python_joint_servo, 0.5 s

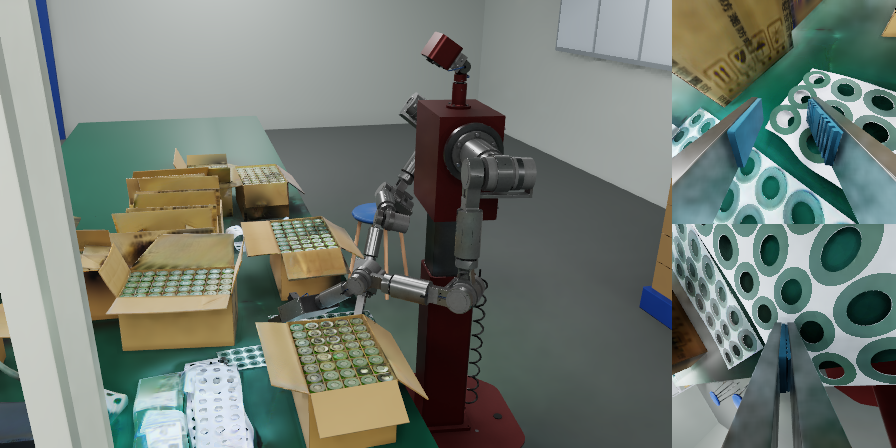R joints 129 -109 2 66 23 -59 -64, 290 114 16, 26 45 -86, -37 -78 -51, 0. L joints -91 -84 124 -93 -11 36 23, 513 161 46, 64 -51 -58, -72 -66 -23, 39. Camera 527 1774 917, -10 -93 -34, -99 10 0
right.servo_j([2.246, -1.897, 0.035, 1.148, 0.409, -1.031, -1.124])
right.gripper.move(0.000)
left.servo_j([-1.590, -1.469, 2.166, -1.617, -0.191, 0.624, 0.403])
left.gripper.move(0.039)

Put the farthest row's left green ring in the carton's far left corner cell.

right.servo_j([2.244, -1.898, 0.032, 1.148, 0.404, -1.036, -1.119])
left.servo_j([-1.596, -1.468, 2.166, -1.580, -0.206, 0.590, 0.415])
left.gripper.move(0.037)
